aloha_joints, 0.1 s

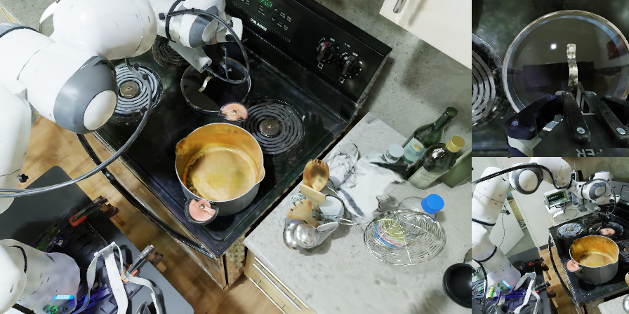R joints 5 48 6 -81 -7 128 19, 716 117 57, -1 -1 -100, 11 99 -1, 14. Camera 208 -416 936, 34 29 -89, 66 -75 1
[0.087, 0.841, 0.103, -1.413, -0.121, 2.235, 0.328, 0.15]

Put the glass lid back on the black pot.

[0.089, 0.854, 0.100, -1.401, -0.119, 2.238, 0.327, 0.00]
